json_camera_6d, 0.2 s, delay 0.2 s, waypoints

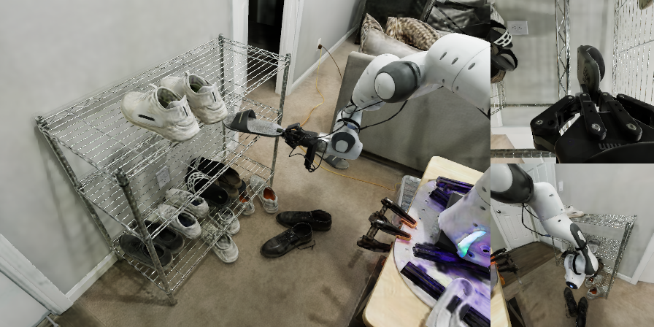R 153 -139 1263, -93 -26 27, 1 -73 -68, 13. Camera 658, 2 -73 -69
{"arm": {"position": [0.153, -0.139, 1.263], "rotation": [-0.374, 0.631, -0.679, 0.009, -0.730, -0.683], "gripper": 0.013}}

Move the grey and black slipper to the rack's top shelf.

{"arm": {"position": [0.158, -0.146, 1.256], "rotation": [-0.370, 0.638, -0.675, 0.004, -0.725, -0.688], "gripper": 0.000}}
